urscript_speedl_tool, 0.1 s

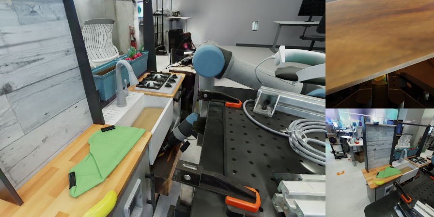R -18 685 726, -64 77 2, -40 -31 -87, 20. Camera 752, 0 49 87, 100 0 0

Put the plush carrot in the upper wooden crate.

speedl(in_tool([0.000, 0.000, 0.000, 0.00, 0.00, 0.00]), a=5)
rq_move(255)
